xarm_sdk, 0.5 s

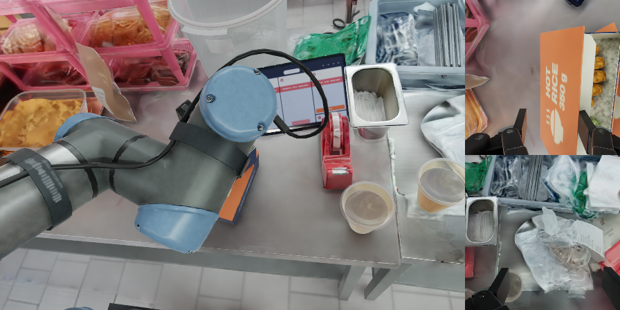R 367 -376 421, 49 -2 -87, -1 -100 2, 87. L 359 167 192, 37 44 -82, -53 -63 -57, 50. Camera 44 -42 689, 49 25 -84, 13 -97 -21
right.set_servo_cartesian([367.3, -376.0, 421.0, 178.7, -29.2, 0.3])
right.set_gripper_position(849)
left.set_servo_cartesian([359.1, 167.3, 191.8, -145.2, 0.2, -40.2])
left.set_gripper_position(485)

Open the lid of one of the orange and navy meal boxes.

left.set_servo_cartesian([381.5, 193.8, 220.7, -151.5, 0.3, -40.2])
left.set_gripper_position(489)
